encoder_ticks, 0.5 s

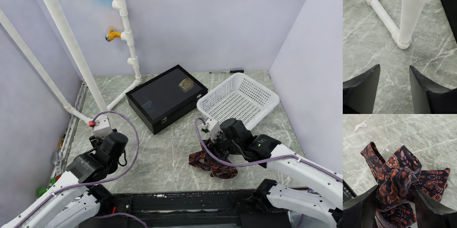R joints 42 56 38 -31 -8 -5, 177 -120 117, 39 53 -75, 77 -64 -4, 50. L joints -39 37 34 -44 -47 -40, 207 277 158, 81 29 -51, 34 -94 1, 44. Camera -141 32 851, 57 0 -82, -2 -100 -2
2522,2686,2478,1692,1960,1992,50,1606,2475,2436,1542,1513,1593,44

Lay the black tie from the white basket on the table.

2527,2691,2383,1871,1993,1993,18,1924,2481,2416,1509,1590,1578,43
